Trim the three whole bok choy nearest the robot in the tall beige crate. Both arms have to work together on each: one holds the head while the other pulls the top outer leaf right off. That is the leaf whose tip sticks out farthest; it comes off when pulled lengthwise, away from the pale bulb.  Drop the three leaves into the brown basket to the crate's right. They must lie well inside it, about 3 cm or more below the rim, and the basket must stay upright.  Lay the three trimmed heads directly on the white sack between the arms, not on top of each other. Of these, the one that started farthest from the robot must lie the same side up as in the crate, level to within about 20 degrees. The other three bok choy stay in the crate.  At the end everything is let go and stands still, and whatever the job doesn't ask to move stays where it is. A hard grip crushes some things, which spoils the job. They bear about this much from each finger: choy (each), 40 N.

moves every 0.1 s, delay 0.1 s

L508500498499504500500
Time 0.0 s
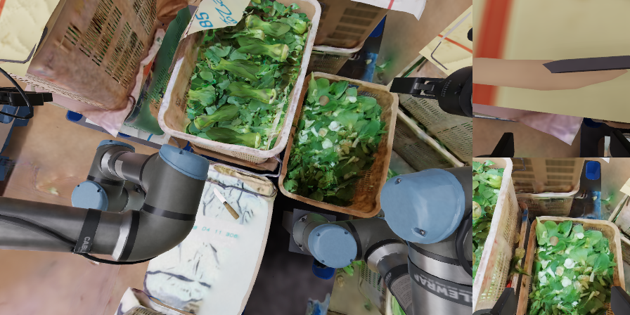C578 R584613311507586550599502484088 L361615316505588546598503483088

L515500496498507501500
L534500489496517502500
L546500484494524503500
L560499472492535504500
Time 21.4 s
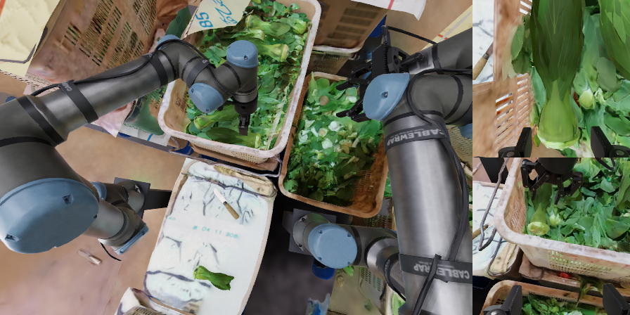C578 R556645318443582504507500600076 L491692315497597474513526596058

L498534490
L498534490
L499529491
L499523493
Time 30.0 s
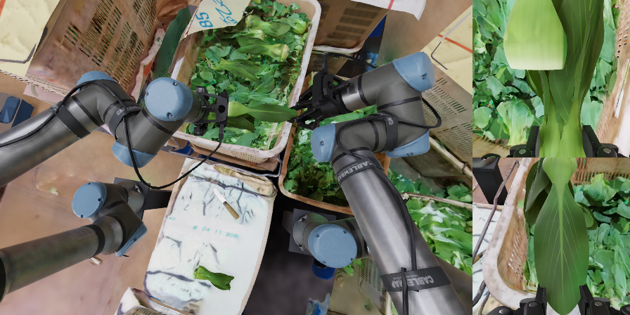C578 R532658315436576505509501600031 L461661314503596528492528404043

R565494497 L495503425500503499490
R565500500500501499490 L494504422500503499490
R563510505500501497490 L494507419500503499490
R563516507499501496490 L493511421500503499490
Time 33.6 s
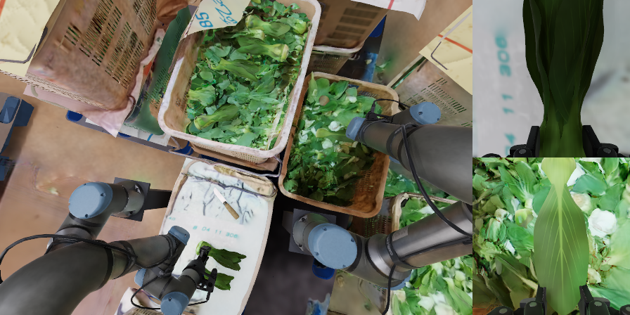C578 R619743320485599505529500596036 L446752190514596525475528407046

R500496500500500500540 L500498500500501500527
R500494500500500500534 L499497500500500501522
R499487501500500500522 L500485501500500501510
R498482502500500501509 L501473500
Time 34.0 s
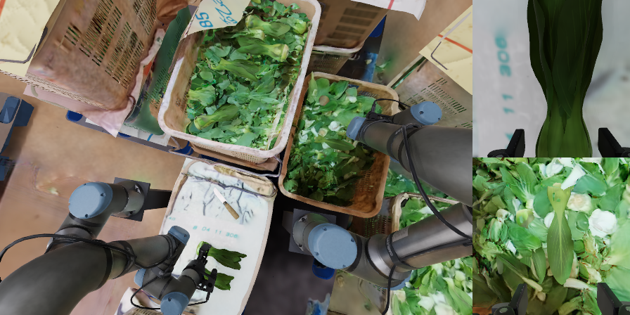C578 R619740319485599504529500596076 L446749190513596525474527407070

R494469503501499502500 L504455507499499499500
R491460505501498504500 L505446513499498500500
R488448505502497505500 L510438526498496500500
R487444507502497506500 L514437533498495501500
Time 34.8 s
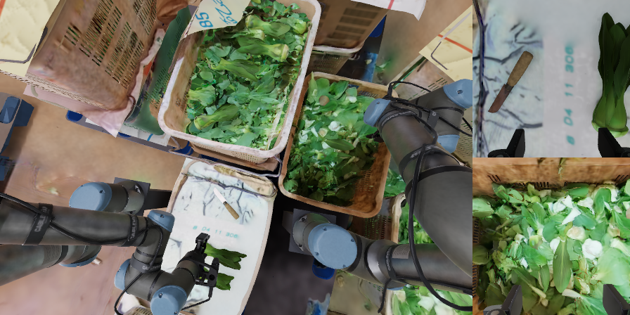C578 R611707322473596505523502597076 L454710211508597521486522404070

R485441505502497507500 L519442552496492501500
R485442505501497507500 L518445555497492501500
R478446504502497506500 L518450560497492501500
R473449502502497506500 L517453563496492501500
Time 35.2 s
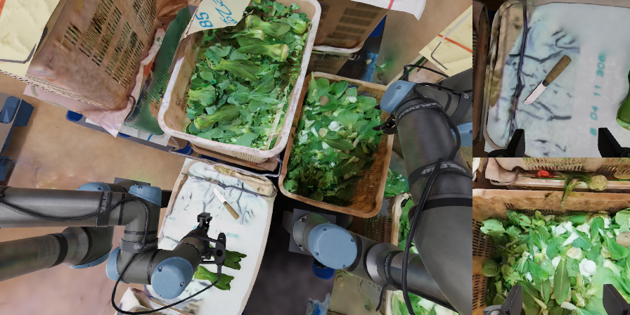C578 R605686323465593505519502598076 L460689231505598518495518402070

R463455499502497506500 L517455565496492501500
R459458498502497507500 L517455565496492500500
R453462496502497506500 L514458566497492500500
R452463495501497506500 L510461567496492500500
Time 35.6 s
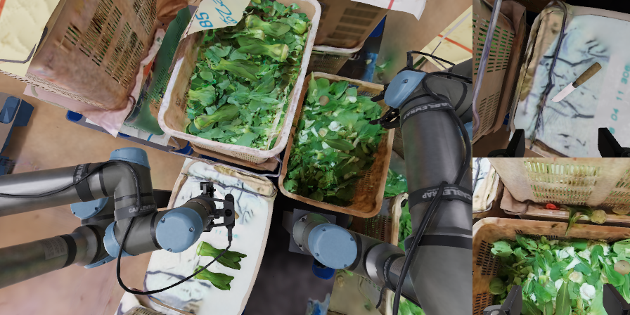C578 R590671322457590505515501599076 L466673255502599513506513401070

R451464495501497506500 L500470570496492501500
R452464495501498507500 L493477572496492501500
R452463496502498507500 L482487574497492500500
R452462495502497506500 L478490575497492500500
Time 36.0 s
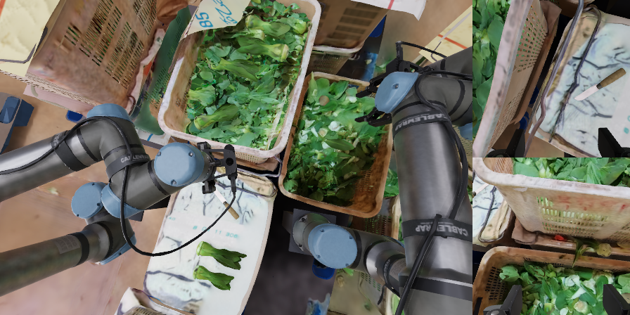C578 R572658320449586505512502599076 L464664281500600508516508402070

R457466496502497505500 L474495575496492500500
R461469496501497505500 L476497575496492500500
R473478497501499504500 L478505575496492500500
R481484498501499503500 L481510574497492500500
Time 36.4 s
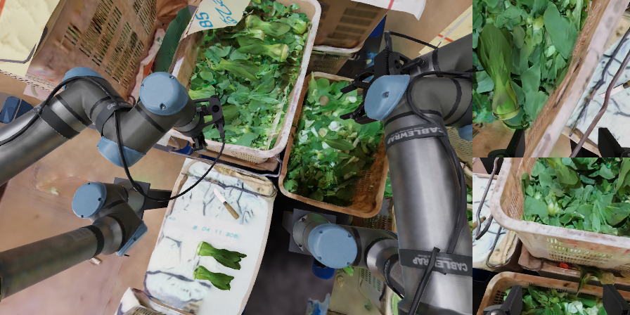C578 R557647318444583504508501600076 L455663308500600503526503404070

R492493500 L486523564497494500500
R496497500 L490532554497495500500
L495540533498497500500
L496541520
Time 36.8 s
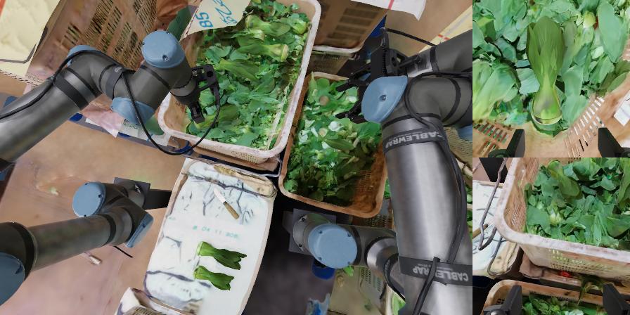C578 R555646318443582504508501600076 L451676329500600500533500406070

L498532507
L498523503
L499510500
L499504500
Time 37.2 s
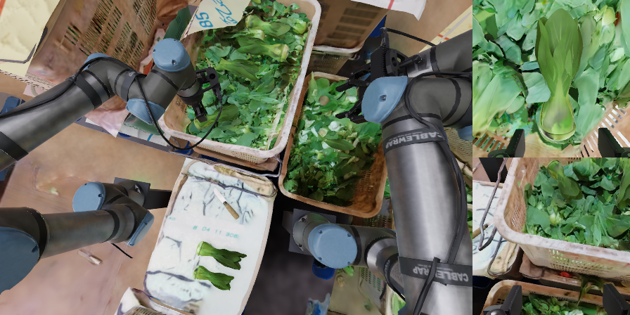C578 R555646318443582504508500600076 L450683330500600500533500406070

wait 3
L499504500
L498509499
L495521498499501499500
L492529498
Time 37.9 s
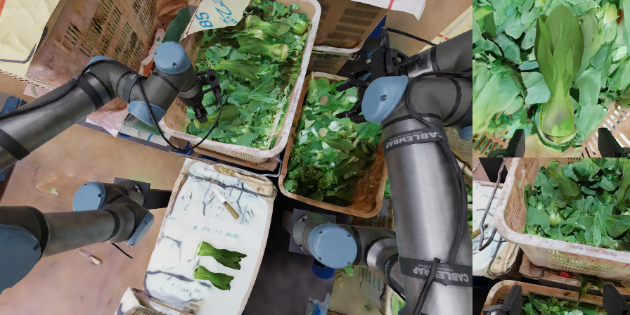C578 R555645318443582504508500600076 L449686330500600500533500406070

L491537498499502499500
L491539498499502500500
L494538498
L496534498
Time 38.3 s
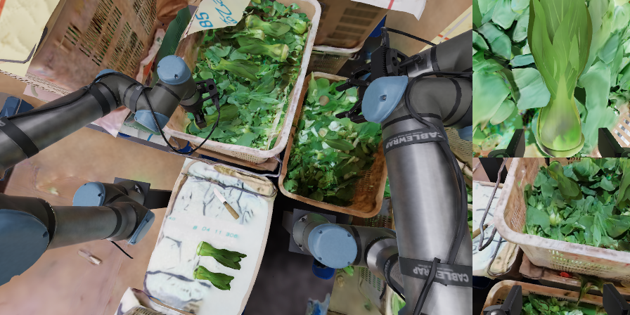C578 R555645318443582504508500600076 L446700330501600498531498405070

L499527499
L499522499
L500513499
L499508499
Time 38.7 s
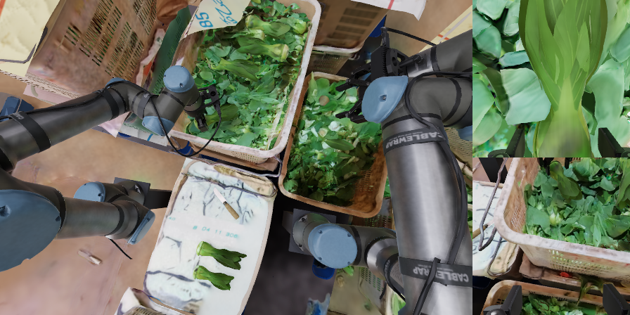C578 R555645318443582504508500600076 L446708330501600498531498405070

L500503499
L500502499
L500500499500500500460
L500499499500500500460
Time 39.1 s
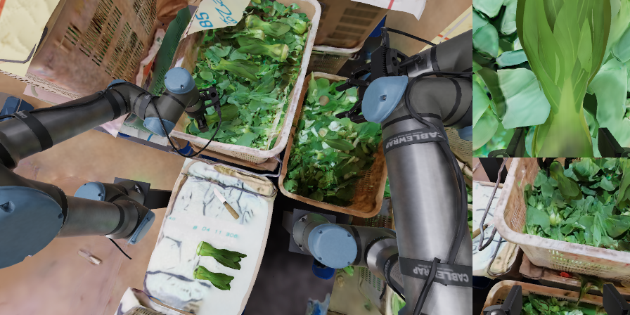C578 R555645318443582504508500600076 L446709330501600498531498405063

L500500499500500500460
L500499500500500500460
L500500500500500500460
L500500500500500500460
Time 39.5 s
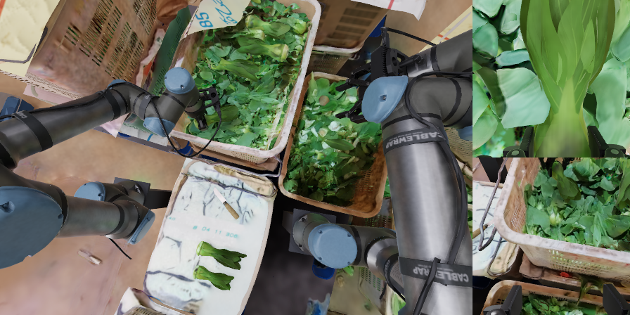C578 R555645318443582504508500600076 L446708329501600498531498405052

L500500500500500500460
hold
R495500500 L500495500
R490500500 L500490500
R476501500500500501500 L501477500
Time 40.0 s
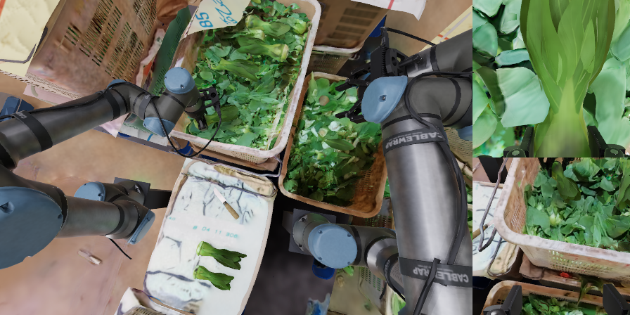C578 R554645318443582505508500600076 L446707329500600498531498405052

R466502500 L501467501500501500490
R454501500500500503500 L503452500500503500490
R449501499 L504444499500505501490
R445501499500500503500 L507437497500507502490
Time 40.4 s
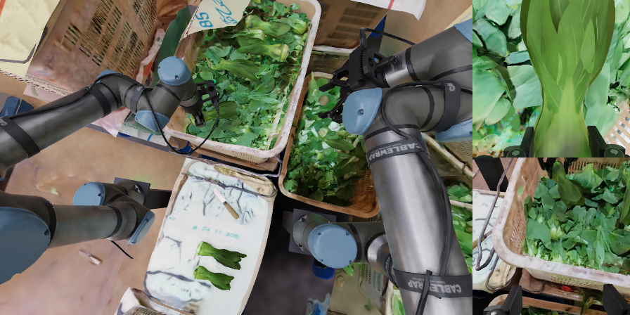C578 R539645318441580505508500600076 L447692329500600497528497404052

R445501499500500503500 L508436496500509503490
R446501500500500503500 L516440492500513504490
R446501499500500503500 L522446488500516505490
R451502499 L527459485500519505490
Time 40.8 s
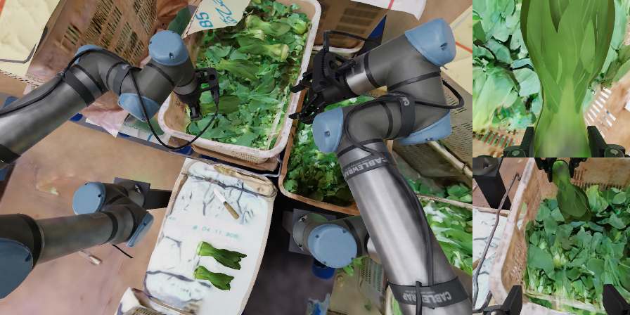C578 R518645318438578505508500600076 L452670326495600498513498401052

R456502499500500502500 L527469484500519505490
R469502500 L522481487500515504490
R479502500 L516487491500510504490
R492503500 L507495497500505502490
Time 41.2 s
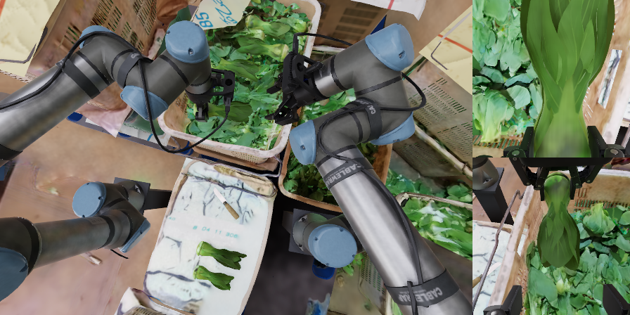C578 R506645317436577505508500600076 L460661321489599499494498400052

R497503500 L503498499
R500503500
hold
hold
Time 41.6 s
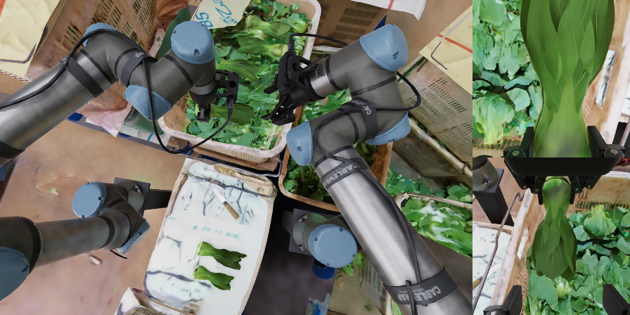C578 R505645317436577505508500600076 L461661321488599499492498400052

hold
hold
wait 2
R498503499500501501500
R495506499
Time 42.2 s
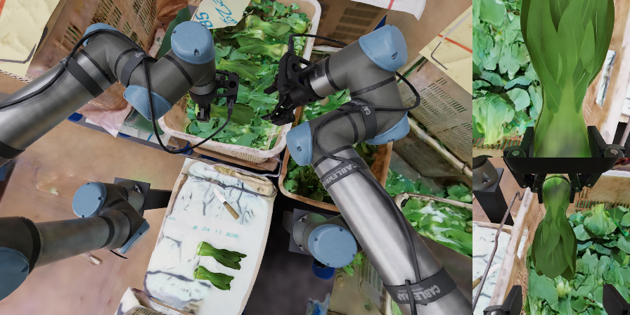C578 R505646317436577505509500600076 L461661321488599499492498400052

R489514498501502501500
R484519497501503500500
R480525497500504500500
R479525498500504500500
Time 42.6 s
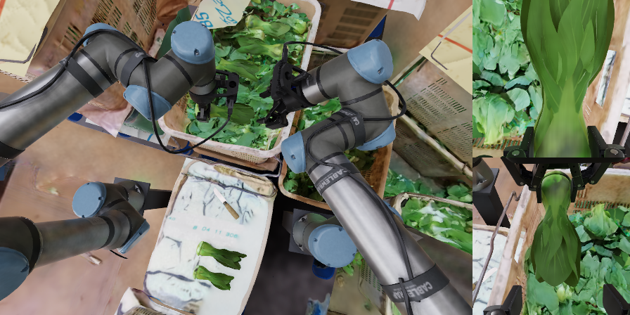C578 R500652316436577508512500599076 L461660321488599499492498400052

R481523499
R485519500
R490512501
R494508501
